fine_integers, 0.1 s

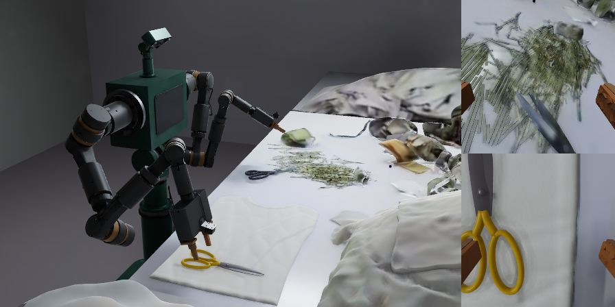R 458 -569 97, 26 -1 -97, -3 -100 0, 72. L 438 362 161, 85 13 -51, 31 -91 28, 72. Camera 947 -1675 815, -32 88 -34, 94 34 0
45831,-56907,9671,31058,-429,4132,7184,43849,36246,16112,25758,6392,15041,7200

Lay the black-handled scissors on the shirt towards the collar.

45884,-56663,9607,31135,-375,4034,7200,44556,34334,14879,26148,7004,14020,7200
